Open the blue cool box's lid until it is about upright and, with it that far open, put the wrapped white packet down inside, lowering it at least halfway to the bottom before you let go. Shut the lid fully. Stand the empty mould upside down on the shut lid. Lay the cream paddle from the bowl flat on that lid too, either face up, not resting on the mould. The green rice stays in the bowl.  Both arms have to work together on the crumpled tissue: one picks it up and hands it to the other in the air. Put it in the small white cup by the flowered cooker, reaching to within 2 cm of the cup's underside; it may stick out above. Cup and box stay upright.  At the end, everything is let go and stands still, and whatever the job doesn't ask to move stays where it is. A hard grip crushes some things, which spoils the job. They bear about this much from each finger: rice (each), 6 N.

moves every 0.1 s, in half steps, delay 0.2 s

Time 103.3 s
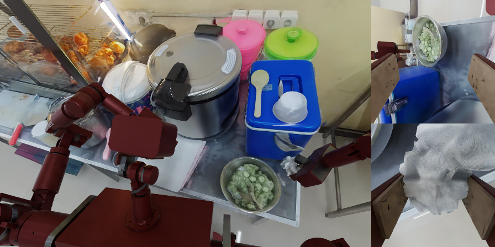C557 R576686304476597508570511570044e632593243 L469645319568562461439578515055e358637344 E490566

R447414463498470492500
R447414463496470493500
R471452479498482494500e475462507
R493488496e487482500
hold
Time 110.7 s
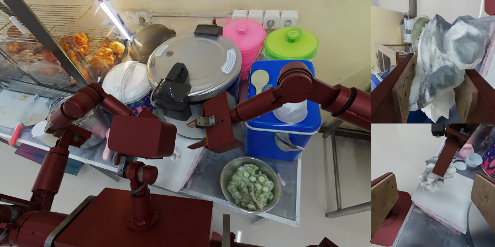C557 R487624316421561501498495600061e609595288 L468645320568562462438577516024e358637344 E490566

L430566583545502518500e481528493
L404576607551500525500e476536490
L382574622553498532500e474540489
L363566623551496537500e473540487
L346554620545492541500e470542484
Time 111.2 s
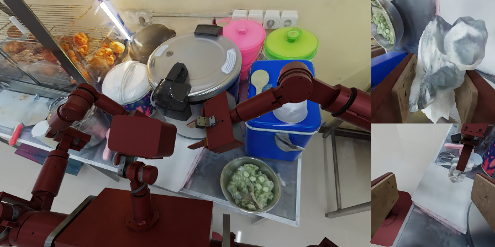C557 R487624316421561501498495600061e609595288 L450660340555582488428555542024e353643342 E490566

L337542604538488543500e472540483
L343530582531486541500e475536485
L359520558521486537500e479530485
L392510536512488528500e484522488
L436504517506492515500e490514493
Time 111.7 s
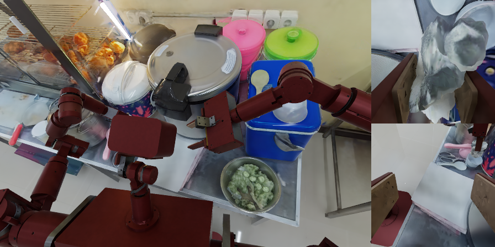C557 R487624316421561501498495600061e609595288 L409672368520595524412506547024e347653339 E490566

L474502505504496505500e495506497
L496500501
hold
hold
hold
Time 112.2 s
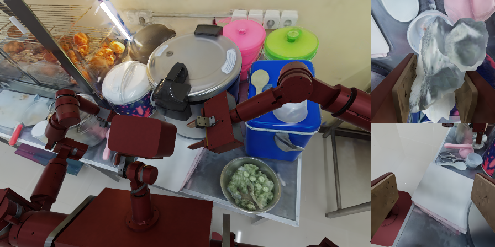C557 R487624316421561501498495600061e609595288 L398673371509595529410495543024e344656337 E490566

L501512502
L501524504
L501530504
L501526504
L501526504
L503526503
L503528503498498501500
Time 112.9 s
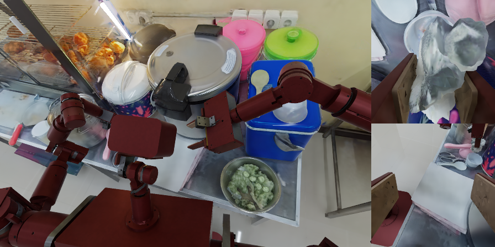C557 R487624316421561501498495600061e609595288 L398679372509595529410495543024e343659335 E490566

L501522502
L501522502
L501526504
L501520502
L501520502
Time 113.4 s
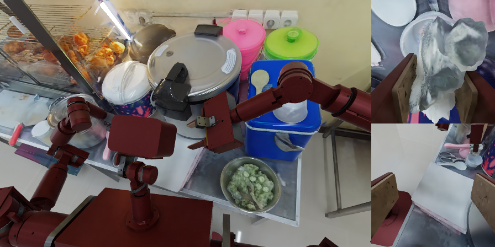C557 R487624316421561501498495600061e609595288 L399685373509595529410495542024e342663333 E490566

L501526504
L501518502
L501518502
L501526504
L501518502
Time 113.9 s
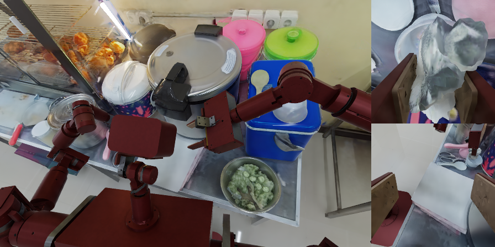C557 R487624316421561501498495600061e609595288 L399690373509595529410495542024e341666331 E490566

L500506500
hold
L500500500500500500531
L500500500500500500531
L500500500500500500510
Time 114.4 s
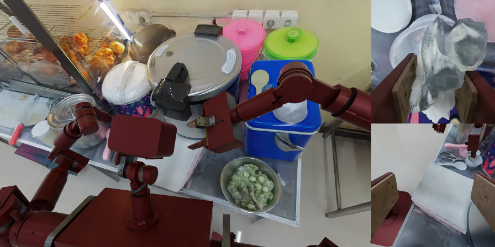C557 R487624316421561501498495600061e609595288 L399693374509595529410495542034e341667330 E490566

hold
hold
hold
L497464490
L494430479
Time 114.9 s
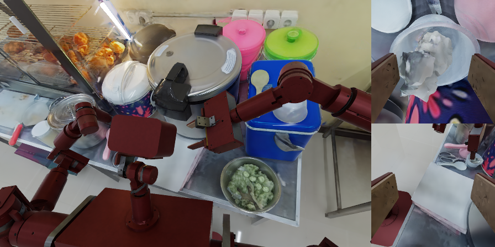C557 R487624316421561501498495600061e609595288 L399693374509595529410495542055e341667331 E490566

L494418479505500496500
L494416481507500494500
L494418479505500494500
L496416478507502494500e516464520
L499452488505502494500e512480511
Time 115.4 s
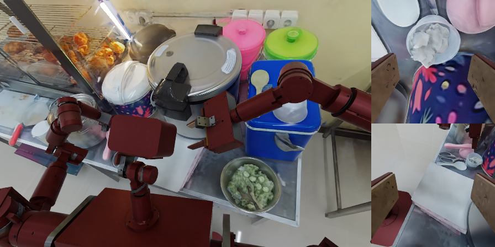C557 R487624316421561501498495600061e609595288 L397676369511594531409497542055e343660335 E490566

L499488498
hold
hold
hold
hold
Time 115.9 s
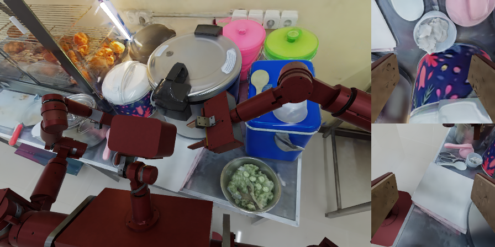C557 R487624316421561501498495600061e609595288 L397667367514593534409498542055e344656337 E490566

hold
hold
hold
hold
hold
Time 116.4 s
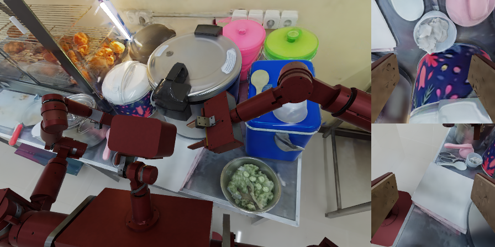C557 R487624316421561501498495600061e609595288 L397667367514593534409498542055e344656337 E490566

hold
hold
hold
hold
hold
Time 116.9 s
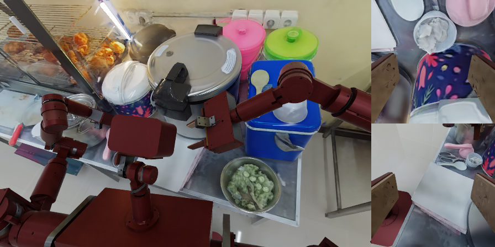C557 R487624316421561501498495600061e609595288 L397667367514593534409498542055e344656337 E490566

done
